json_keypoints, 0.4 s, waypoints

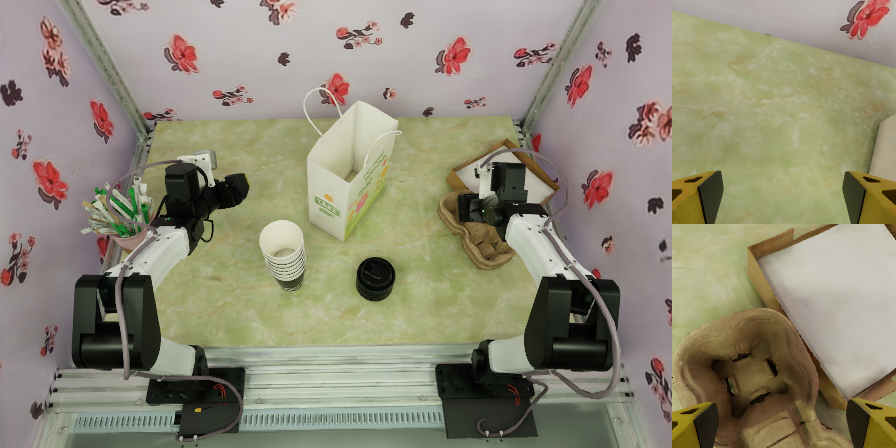R 373 -338 133, 63 -9 -77, 0 -99 12, 67. L 425 252 168, 83 -26 -49, -9 -93 34, 64. Camera -168 8 965, 51 0 -86, -2 -100 0
{"right": {"points": [296.7, -327.0, 225.2, 372.8, -294.9, 127.9, 372.7, -380.9, 138.1]}, "left": {"points": [324.6, 283.0, 227.0, 420.7, 212.6, 182.7, 428.3, 291.0, 154.0]}}

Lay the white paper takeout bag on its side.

{"right": {"points": [313.3, -331.6, 247.2, 357.7, -301.2, 134.8, 368.8, -367.5, 141.5]}, "left": {"points": [352.1, 270.8, 274.8, 433.2, 181.5, 241.5, 448.2, 238.4, 201.5]}}
